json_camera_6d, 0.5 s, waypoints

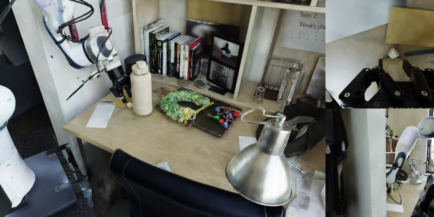R -170 -49 1146, 34 85 41, 40 -52 75, 49. Camera 683, 0 -81 -58
{"arm": {"position": [-0.170, -0.049, 1.146], "rotation": [-0.850, 0.089, 0.519, 0.404, -0.524, 0.750], "gripper": 0.049}}

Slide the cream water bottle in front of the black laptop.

{"arm": {"position": [-0.168, -0.028, 1.165], "rotation": [-0.850, 0.088, 0.519, 0.403, -0.525, 0.749], "gripper": 0.050}}
